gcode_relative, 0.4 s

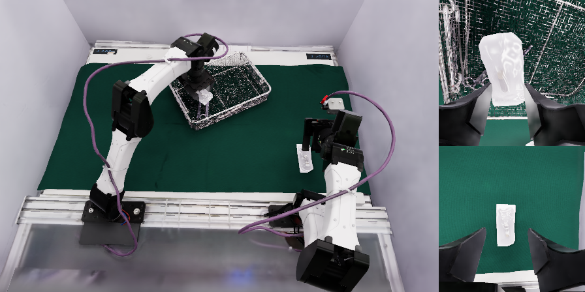R 220 -351 132, 72 -5 -69, -1 -100 7, 64. L 434 35 92, 31 8 -95, 66 -73 15, 49. Camera -185 -47 869, 45 1 -89, 3 -100 0

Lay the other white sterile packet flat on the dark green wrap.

T1 G91 G1 X0.0 Y0.0 Z0.0 A0.0 B0.0 C0.0 S64.2
T2 G91 G1 X0.5 Y-0.2 Z-0.7 A0.1 B0.1 C-0.1 S30.2
